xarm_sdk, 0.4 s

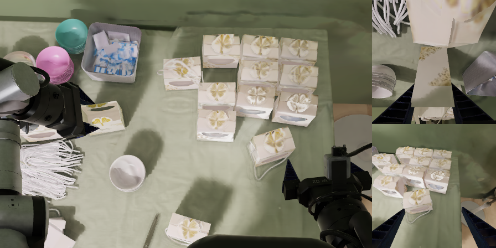R 340 -220 185, 80 13 -58, 15 -99 -1, 103. L 453 262 82, 11 -39 -91, 98 21 3, 53. Camera 125 39 1172, 28 1 -96, 3 -100 0
right.set_servo_cartesian([339.8, -220.1, 184.8, -178.8, -54.2, 7.5])
right.set_gripper_position(850)
left.set_servo_cartesian([452.8, 262.0, 82.3, 178.3, 23.9, 101.4])
left.set_gripper_position(438)

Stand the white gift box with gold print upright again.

left.set_servo_cartesian([452.1, 262.4, 75.7, 177.8, 24.3, 101.6])
left.set_gripper_position(406)
